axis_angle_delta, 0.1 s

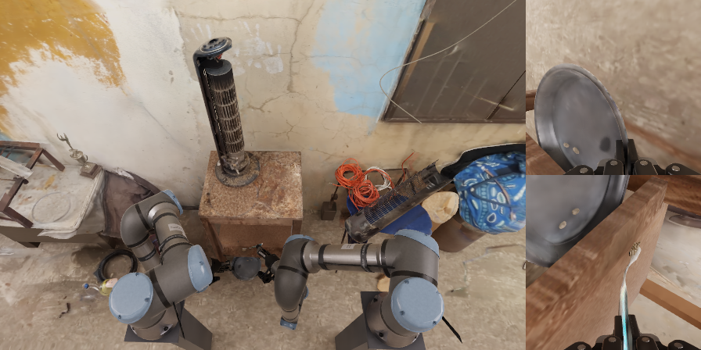R 423 76 -408, 72 56 -40, 1 58 81, 8. L 335 221 -495, 14 -62 -77, -15 75 -64, 7. Camera -184 -5 1149, 56 4 -83, 3 -100 -3

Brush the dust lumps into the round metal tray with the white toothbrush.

right position: 5.4 3.2 0.0; rotation: 0.00 0.00 -1.00 6.1; gripper: 0.0
left gripper: 0.0
